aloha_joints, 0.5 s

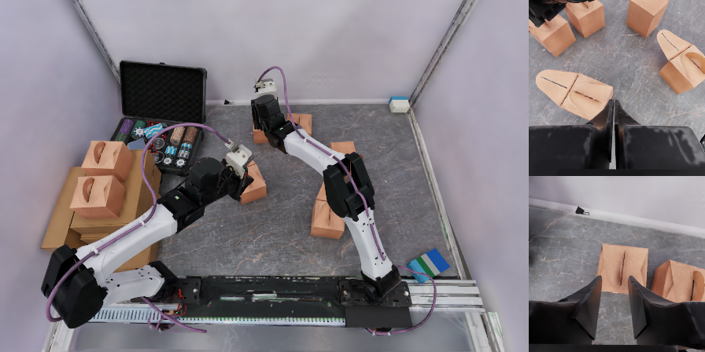R joints 35 134 113 -4 21 9, 564 25 150, 89 20 -41, 22 -98 0, 36. L joints -40 66 45 -2 4 0, 277 56 206, 65 -65 -41, -69 -72 4, 0. Camera -139 -8 952, 50 3 -87, 2 -100 -2
[-0.700, 1.154, 0.780, -0.037, 0.077, 0.003, 0.00, 0.604, 2.344, 1.965, -0.063, 0.362, 0.157, 0.42]

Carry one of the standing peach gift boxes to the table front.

[-0.735, 1.150, 0.757, -0.075, 0.108, 0.068, 0.00, 0.614, 2.413, 2.087, -0.136, 0.503, 0.207, 0.44]
